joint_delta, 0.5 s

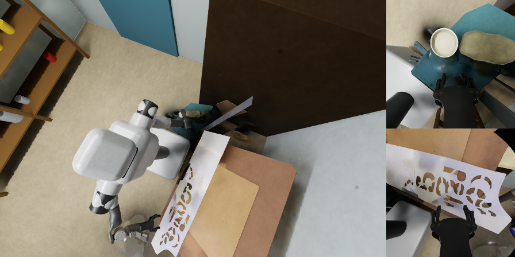R joints -30 8 51 -97 -6 7 71, 248 -434 351, 74 30 -60, 36 -93 -2, 72. L joints 15 -5 -26 -66 -87 -17 52, 107 371 57, -14 20 -97, 80 60 0, 53. Camera 295 114 1492, -7 16 -99, 92 38 0

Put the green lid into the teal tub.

L507572528599410510424501
